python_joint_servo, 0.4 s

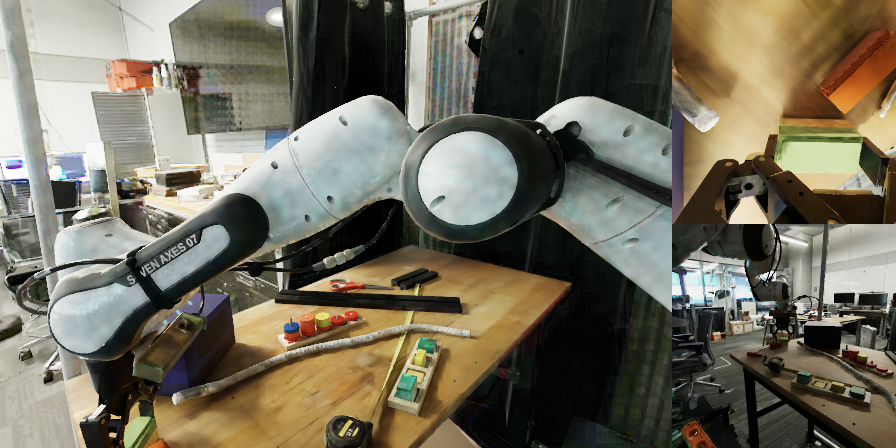R joints 22 51 14 -70 -12 120 -7, 645 395 29, -1 -1 -100, -69 72 0, 64. Camera 93 461 471, 71 -65 -25, -68 -73 -5
arm.servo_j([0.385, 0.898, 0.244, -1.219, -0.205, 2.089, -0.123])
arm.gripper.move(0.064)

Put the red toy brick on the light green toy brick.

arm.servo_j([0.385, 0.899, 0.244, -1.221, -0.205, 2.091, -0.123])
arm.gripper.move(0.076)
